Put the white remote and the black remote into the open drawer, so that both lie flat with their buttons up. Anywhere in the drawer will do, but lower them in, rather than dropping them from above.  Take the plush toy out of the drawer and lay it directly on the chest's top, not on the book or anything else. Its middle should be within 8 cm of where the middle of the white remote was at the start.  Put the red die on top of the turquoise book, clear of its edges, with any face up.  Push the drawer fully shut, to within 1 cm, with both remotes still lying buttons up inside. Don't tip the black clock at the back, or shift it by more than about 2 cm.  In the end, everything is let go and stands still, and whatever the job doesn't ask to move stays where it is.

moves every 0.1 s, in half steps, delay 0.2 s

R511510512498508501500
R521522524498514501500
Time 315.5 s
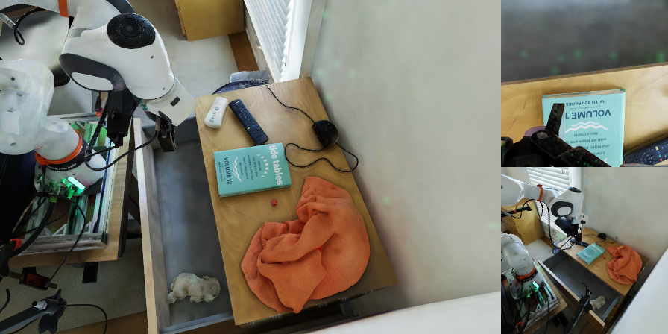C562 R449673364495599511489488599085e338575367

R544544555496530501500
R567564581494544502500
R584586603492556503500
R593598613492564503500
R601604617492568503494
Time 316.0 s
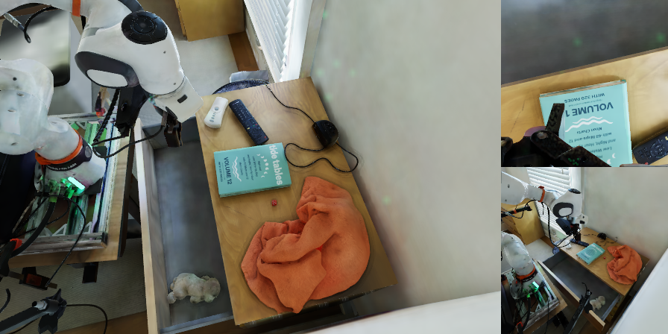C562 R456679373496600509507491599085e347573369

R607602618493570504494
R611600618495570503494
R615600620495572503500
R615604620496570501500
R614606618496570501500
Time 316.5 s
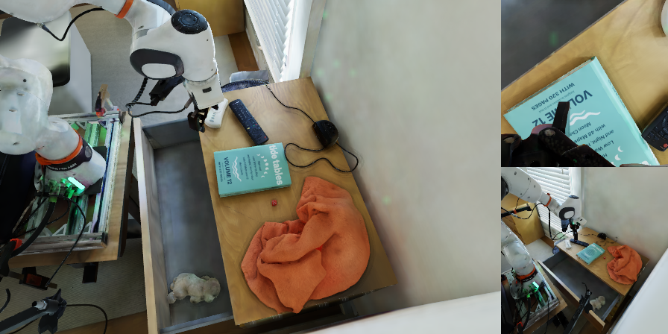C562 R472698394498600504548497588077e371573375

R610618609493564500500
R604628601493558500500
R593632584494548499500
R582632570494540499500
R566606547496528498500
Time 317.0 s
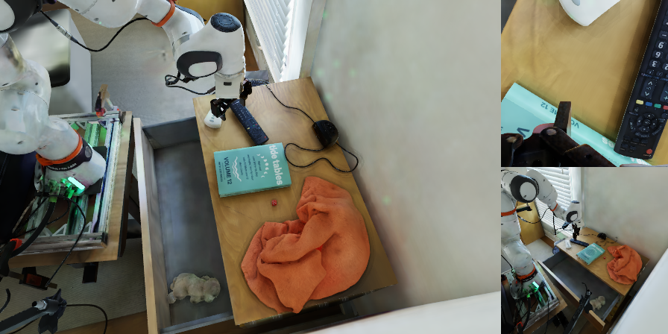C562 R488719414499600502578500563077e398581382

R553580529496520498500
R541544514498512497500
R531518506498506497500
R523502501
R517496500
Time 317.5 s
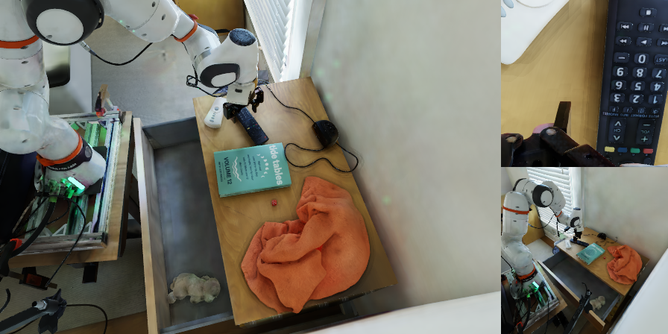C562 R494734421498600501585501552077e413590388

R513496498
R511498498
R508500497
R506502498
hold
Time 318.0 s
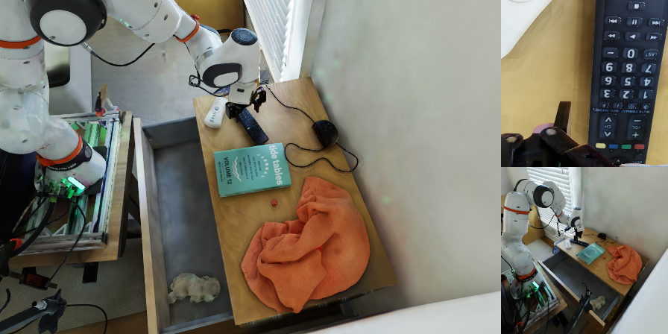C562 R496733421499600500585500552077e413591388

hold
hold
hold
hold
hold
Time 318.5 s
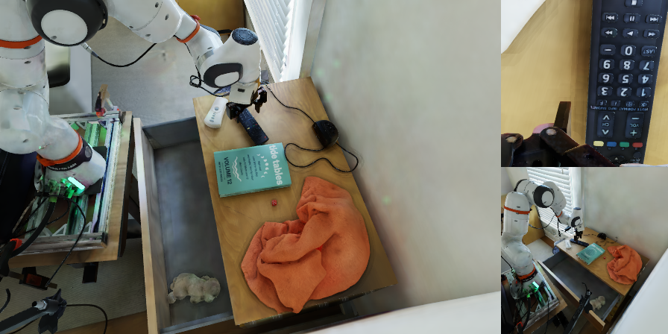C562 R496734421499600500586501551077e414592388

hold
R506508494500504500500
R510516486500506500500
R508530487
R504540492
R501538497
R500534500
R501520502500500500483
R501508502500500500483
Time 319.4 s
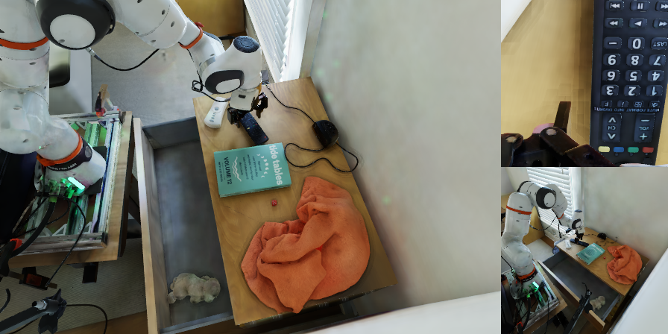C562 R497740419499600500587501550077e417594389

R503500501500500500486
R503498501
hold
hold
hold
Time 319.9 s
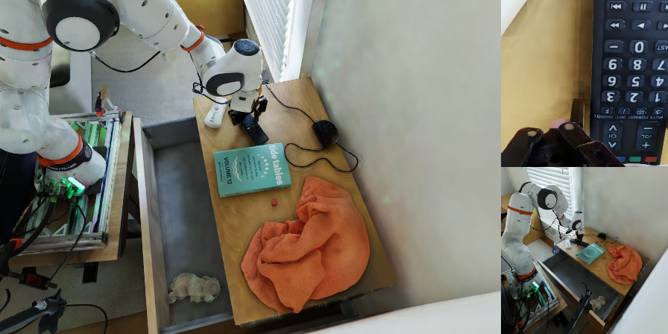C562 R497741419499600500587501550060e418595389

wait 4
R498500501500500500460
R498500501500500500460
R498500501500500500460
R498500501500502500460
R498500501500500500460
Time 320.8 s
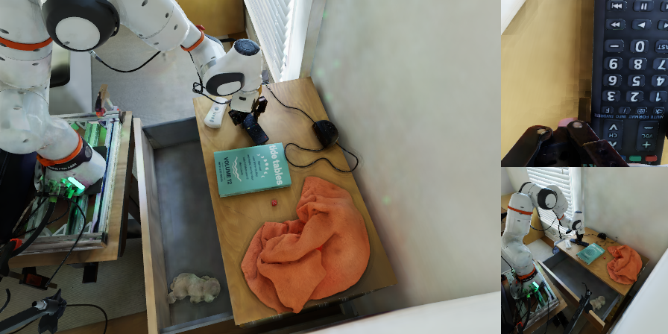C562 R497741419499600500587501550051e418595389

R498500501500500500460
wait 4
R498478501
R497456499
R499408498
R498364497
R458350488499506503490
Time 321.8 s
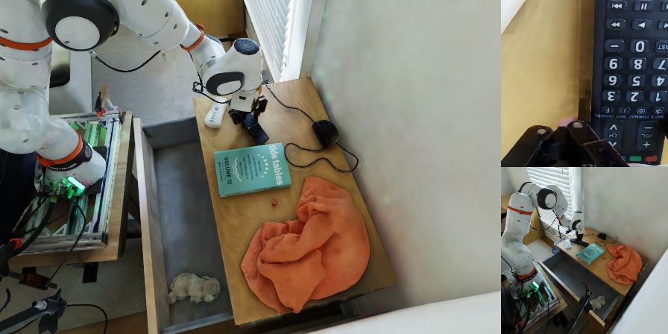C562 R498739420500600500587500550051e415593388

R418354478499510503490
R361402466501516504490
R319448458503518505490
R295480450503522505490
R291494448502522503490
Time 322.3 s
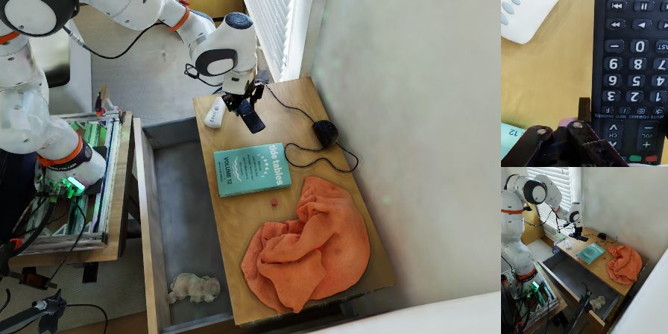C562 R488720417499600498589502545051e401582385

R295496448503524501490
R301494449503524498490
R310508452505524497490
R319524454504522495490
R349564462504518495490
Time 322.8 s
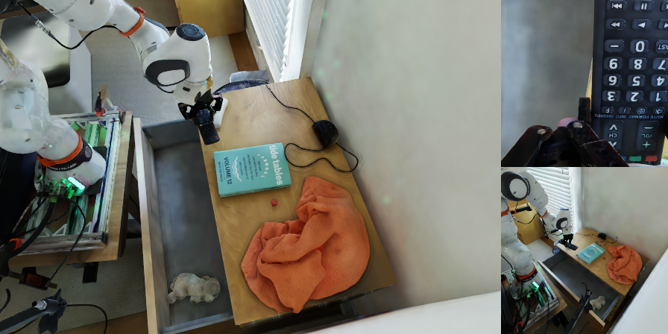C562 R453723408494600497594506532051e384574381

R379600468504516495490
R418634478502512496490
R447660485502510499490
R468680492501506502490
R480696492
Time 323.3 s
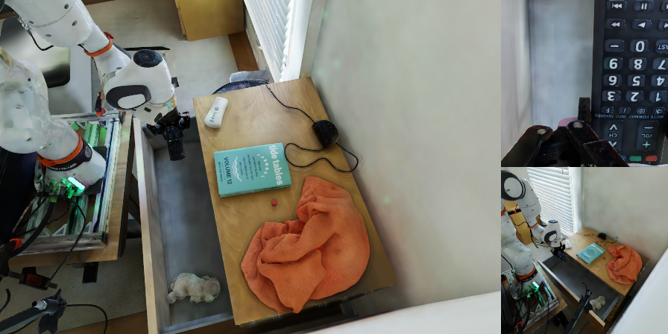C562 R431740402498600499597503524051e387578383

R493704493
R501710494
R507700496
R508688497
R511660498
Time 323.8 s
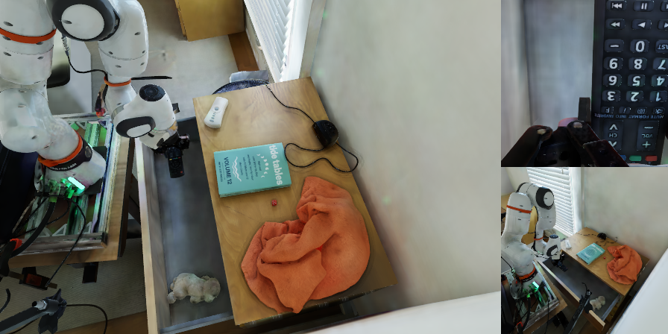C562 R426772401496600499597504523051e420602397

R512634499
R513598498
R514570500
R513538501
R513518501
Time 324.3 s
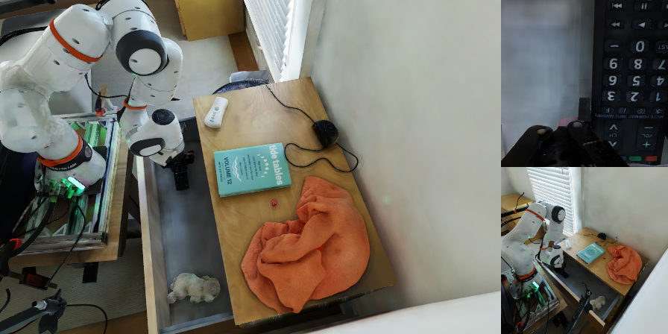C562 R426796401494600499597506523051e434628403

R510504500
R509500499
R509500499
R509500499
R509500499
R509500499
R509500499499502496527
R509500499499502496527
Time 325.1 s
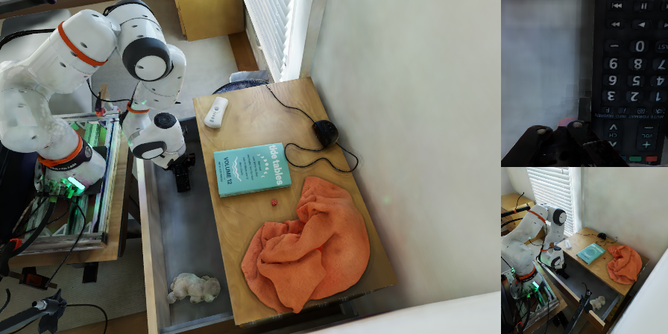C562 R426798401495600499597505523051e435632404

R509500499501502497527
R504500502499500498520
R499502503500498500511
R498500504
R497500502
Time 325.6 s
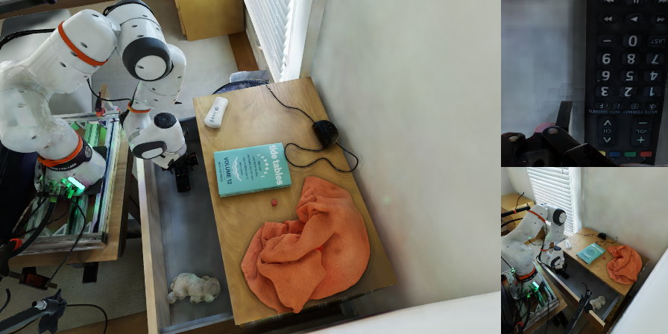C562 R428798400496600499598504522078e435633404

hold
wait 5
R500478500
R500454500
R499404503
R499356506
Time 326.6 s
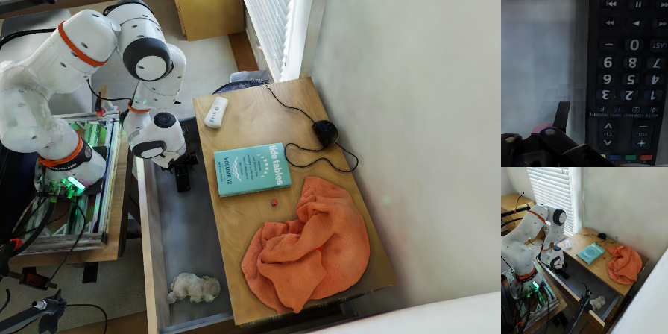C562 R428798401496600499597504523078e433629404

R495312511
R490286510498498504500
R489276512498474504500
R487274513498452504500
R487296513497430502500
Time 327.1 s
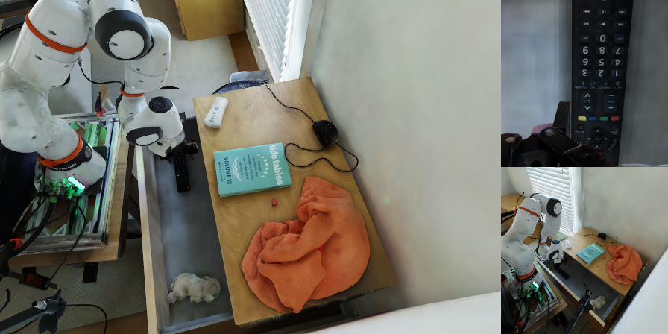C562 R431774404498600500597502525078e422607399

R489320512497414502500
R492346510498406501500
R497366507499402503500
R506384508499400503500
R513396508501400502500
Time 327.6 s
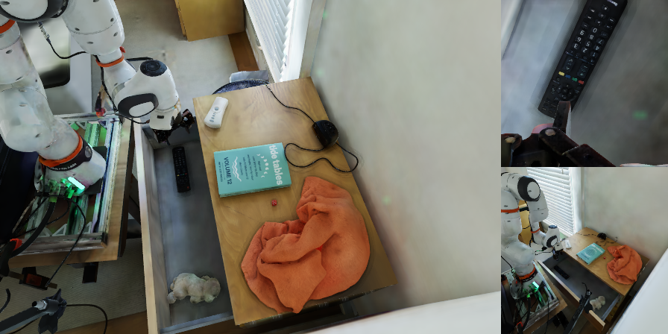C562 R433745410498600499571502571078e395580389

R522410511501402502500
R530420519501402502500
R540434524501402502500
R547444531501402502500
R552456535499402503500
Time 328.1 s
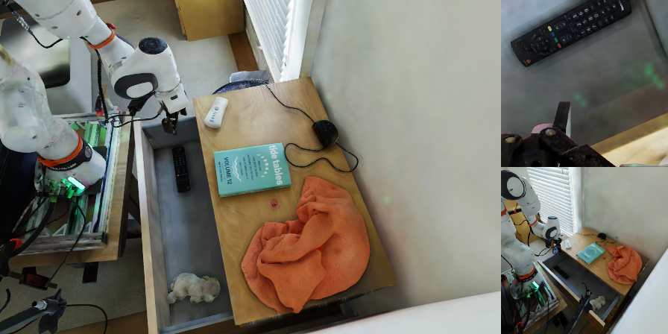C562 R439730413500600500513500599078e380574382

R557466538499402503500
R566476540498400504500
R572488538498400504500
R579502541497402502500
R583512540495402503500
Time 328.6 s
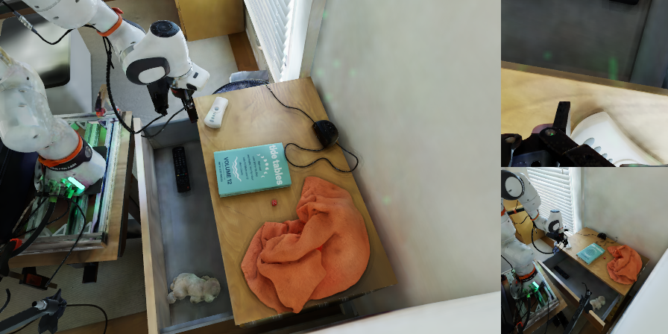C562 R450723421501600501450500587078e381574382

R584528542495406503500
R587542543495410503500
R573548533495430503500
R560548525493450504500
R539534512495470503500
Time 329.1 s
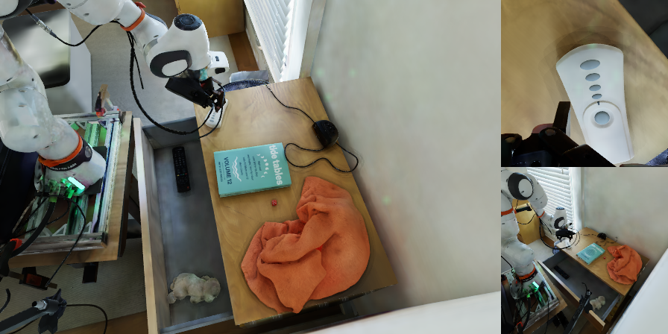C562 R464727429502600502411500545078e391578387

R525518505494484502500
R516506499496492501500
R511498495496494501500
R508494494496496501500
R508494494
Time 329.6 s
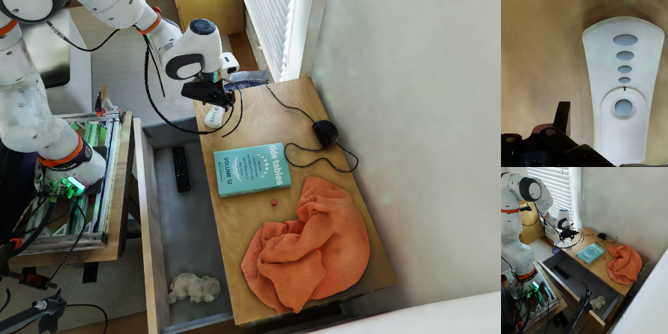C562 R468732431500600502406499534078e399582391

R506496494
R502496496
hold
hold
hold
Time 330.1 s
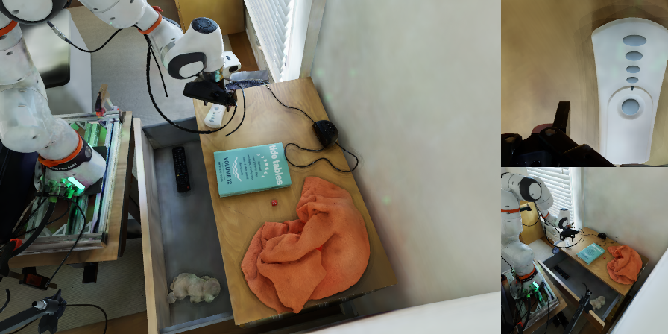C562 R470731430500600500405500532078e399582391

hold
hold
hold
hold
R501510512500496500500
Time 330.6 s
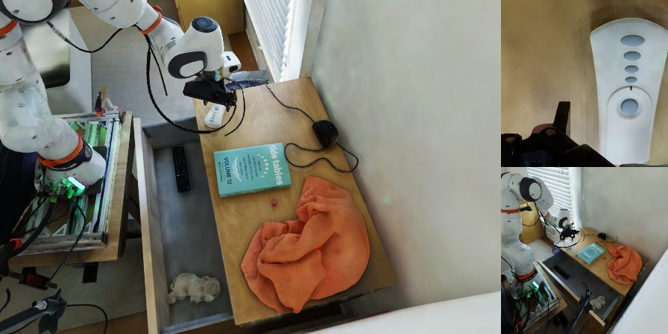C562 R469731430500600500406500533078e400583391

R502518525500492500500
R502536525500492500500
R501550519
R502552511
R506548508
R508532509503500493480
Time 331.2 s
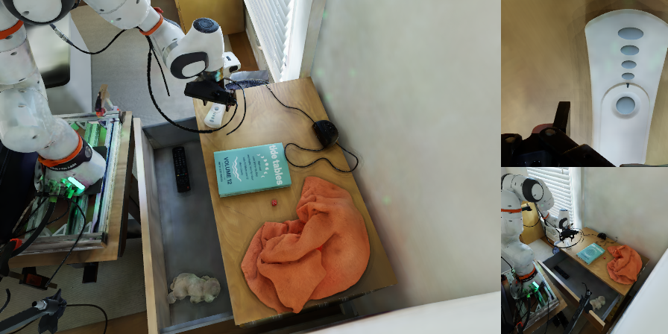C562 R468736432498600499404498530078e402584392

R510518508503500493480
R510508508503500493483
R509504506501500494493
R509502506501500494500
R509504506
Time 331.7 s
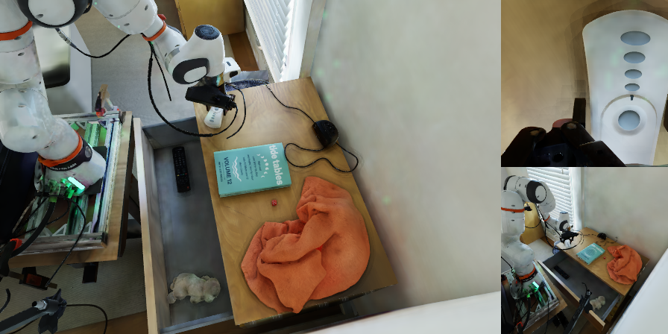C562 R468740432498600499405498530058e405587394

R508504504
R506504501
R502504499
hold
hold
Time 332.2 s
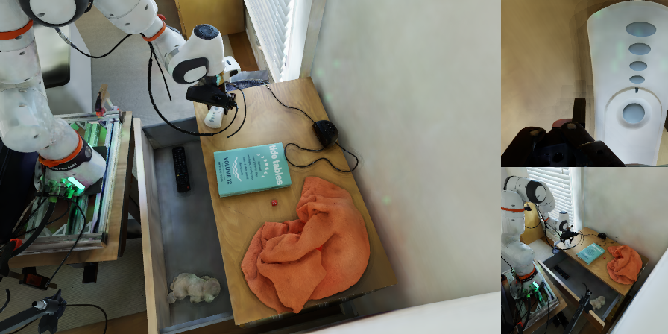C562 R469740433500600500404500530058e405587395

R499498498500500500460
R499498498500500500460
R499498498500500500460
R499498498500500500460
R499498498500500500460
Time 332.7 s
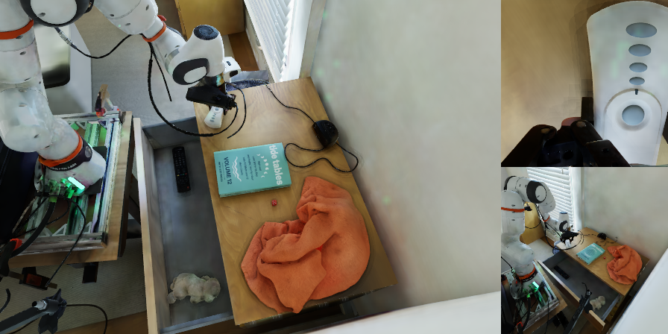C562 R469740433500600500405500530048e405587395

R499498498500500500460
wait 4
R499476498
R499454498
R485422474500494500490
R469394446501488502490
R438410397499476503490
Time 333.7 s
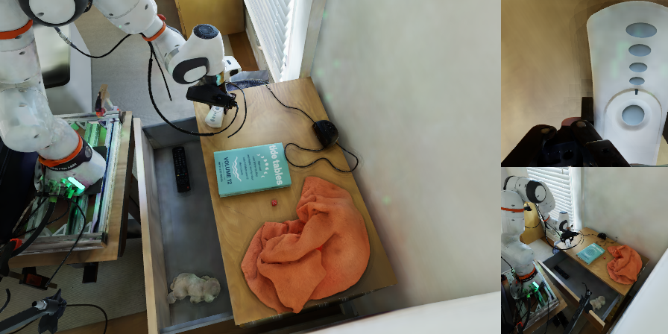C562 R470738434501600500404501530048e403585393

R413438361501470504490
R393468338501464504490
R385486334501464504490
R392492337501462502490
R397492340502462499490
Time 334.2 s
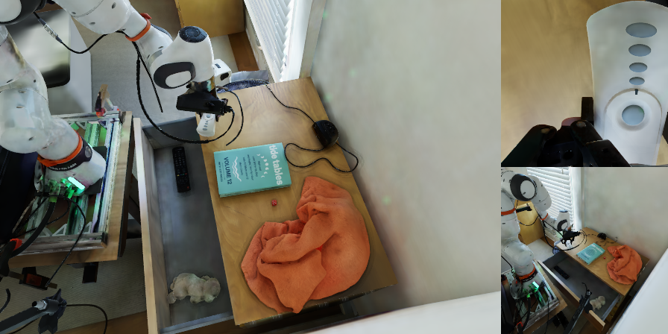C562 R460729410500600498401500512048e391577383

R403500343502462499490
R409506344501462497490
R422536352501466497490
R434564359501470497490
R454602379499476498490
